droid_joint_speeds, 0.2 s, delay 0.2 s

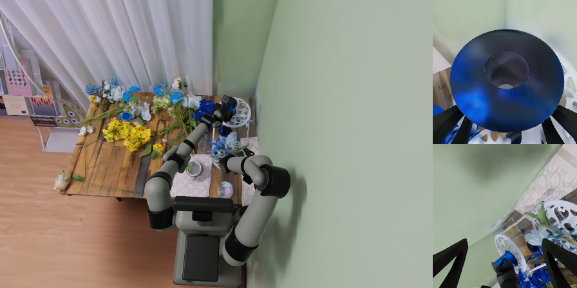R joints -140 24 -128 -125 -42 -25 -55, 313 -172 321, 56 -53 -64, -33 56 -76, 89. L joints -37 -5 -31 -65 25 36 3, 668 -72 225, 73 -41 -55, -50 -87 -1, 71. Camera -160 -37 1362, 46 1 -89, 6 -100 2

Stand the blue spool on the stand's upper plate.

[0.00, 0.00, 0.00, 0.00, 0.00, 0.00, 0.00, 0.00, 0.00, 0.00, 0.00, 0.01, -0.01, -0.01, 0.00, 0.02]
